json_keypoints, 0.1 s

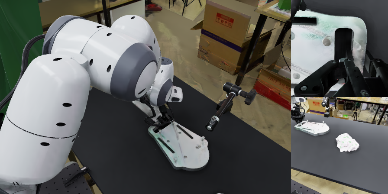R 542 266 19, -1 -1 -100, -11 99 -1, 22. Camera 114 -258 817, 41 60 -68, 83 -56 0
{"arm": {"points": [543.0, 266.9, 139.4, 544.1, 245.2, 19.5, 539.7, 286.6, 19.2]}}

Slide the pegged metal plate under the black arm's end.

{"arm": {"points": [540.9, 218.3, 160.5, 542.0, 207.6, 40.5, 539.7, 227.5, 40.4]}}
